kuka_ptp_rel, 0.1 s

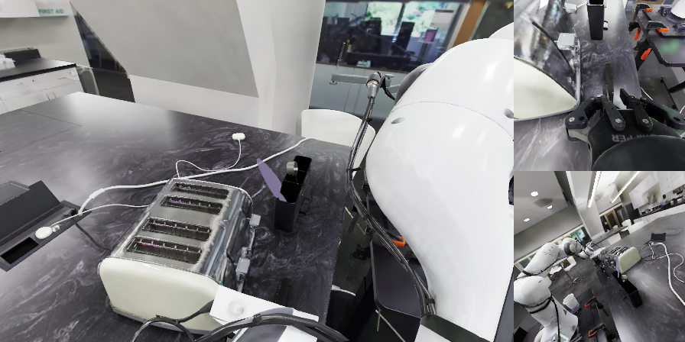R joints 50 65 10 -62 -31 82 -24, 407 418 49, -2 -74 -67, -100 2 1, 36. Camera 395 639 550, 21 -80 -56, -96 -28 4

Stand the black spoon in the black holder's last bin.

PTP_REL {A1 -0.01, A2 0.44, A3 -0.12, A4 -0.10, A5 -0.01, A6 0.52, A7 0.16}
